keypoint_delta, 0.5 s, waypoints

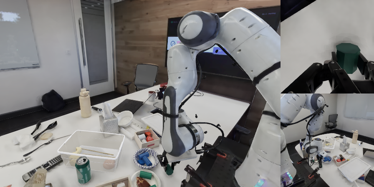R 170 622 558, 1 100 0, -98 1 -22, 38. Camera 657, 1 35 94, 100 -3 0

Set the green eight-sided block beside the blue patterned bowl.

R493507503513500505482499495
